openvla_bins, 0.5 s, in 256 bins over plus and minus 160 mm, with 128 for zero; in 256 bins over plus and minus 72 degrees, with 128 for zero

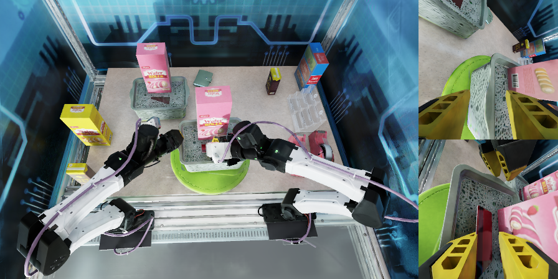R 22 26 824, -70 -5 72, -6 -99 -12, 27. L -125 -2 850, 45 -32 84, 75 -38 -55, 51. Camera 931, 2 -48 -87

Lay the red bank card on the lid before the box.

137 133 77 120 127 139 78 128 128 128 128 128 128 136
